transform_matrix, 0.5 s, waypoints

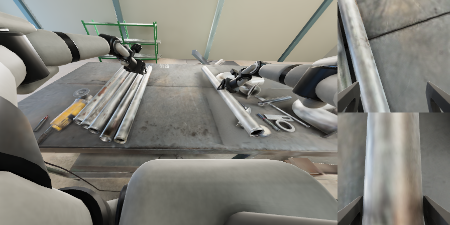R 656 -336 95, 57 22 -79, -6 -95 -32, 56. L 672 228 210, 69 -24 -68, -36 -93 -3, 64. Base. Camera 64 59 462, 70 -2 -72, 0 -100 2
right matrix: 0.816 -0.064 0.574 0.656 -0.231 -0.947 0.224 -0.336 0.529 -0.316 -0.788 0.095; gripper: 0.056
left matrix: 0.632 -0.357 0.688 0.672 -0.263 -0.934 -0.243 0.228 0.729 -0.028 -0.684 0.210; gripper: 0.064
base: 0.000 0.000 0.000

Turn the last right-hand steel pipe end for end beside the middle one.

right matrix: 0.839 0.201 0.505 0.635 -0.003 -0.927 0.374 -0.287 0.544 -0.316 -0.778 0.122; gripper: 0.016
left matrix: 0.525 -0.626 0.577 0.643 -0.471 -0.778 -0.415 0.195 0.709 -0.054 -0.703 0.257; gripper: 0.078
